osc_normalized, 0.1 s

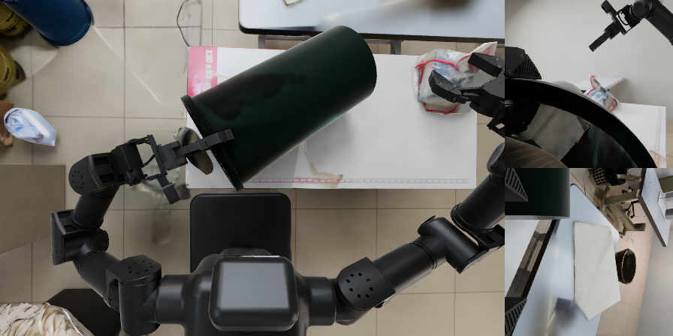R 565 -502 1141, 73 32 -60, 40 -92 0, 108. L 378 48 1079, 37 -91 -18, -6 16 -98, 23. Camera 296 21 1754, 0 -6 -100, 1 -100 6

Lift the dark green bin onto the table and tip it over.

[0.000, 0.000, 0.000, 0.000, 0.000, 0.000, -1.00, -0.001, 0.001, -0.002, 0.006, 0.000, 0.001, 1.00]
